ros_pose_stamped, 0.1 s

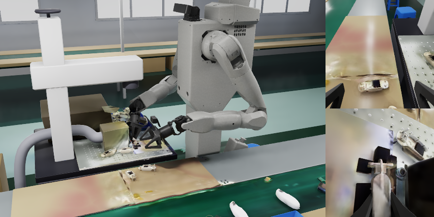R 423 -48 28, 28 67 -69, 90 7 43, 21. L 443 232 136, 93 -2 -36, -3 -100 -1, 89. Camera 898 1690 870, -33 -88 -34, -94 35 0
right_pose: {position: {x: 0.4226, y: -0.0480, z: 0.0282}, orientation: {x: -0.569, y: -0.723, z: -0.378, w: 0.105}}
right_gripper: {position: 0.0206}
left_pose: {position: {x: 0.4432, y: 0.2322, z: 0.1356}, orientation: {x: 0.823, y: -0.013, z: 0.567, w: 0.005}}
left_gripper: {position: 0.0891}

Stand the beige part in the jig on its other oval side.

right_pose: {position: {x: 0.4240, y: -0.0483, z: 0.0316}, orientation: {x: -0.568, y: -0.723, z: -0.379, w: 0.104}}
right_gripper: {position: 0.0158}
left_gripper: {position: 0.0862}
